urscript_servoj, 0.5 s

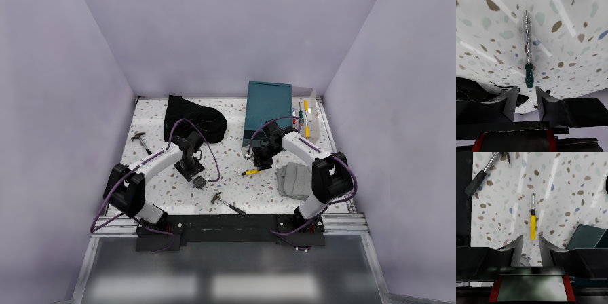R joints 22 94 65 -55 -36 -79, 249 -125 85, -14 57 -81, 97 24 0, 37. L joints -31 87 59 -61 0 108, 246 199 77, 2 0 -100, -66 75 -2, 39. Camera -173 12 964, 49 0 -87, -1 -100 0
servoj([0.3850, 1.6351, 1.1283, -0.9527, -0.6224, -1.3873]) # right
rq_move(145) # right
servoj([-0.5383, 1.5099, 1.0223, -1.0587, -0.0087, 1.8788]) # left
rq_move(140) # left

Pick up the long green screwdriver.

servoj([0.4211, 1.7021, 1.0100, -0.7313, -0.6098, -1.3234]) # right
rq_move(142) # right
servoj([-0.5466, 1.5857, 0.8898, -0.8638, -0.0122, 1.8529]) # left
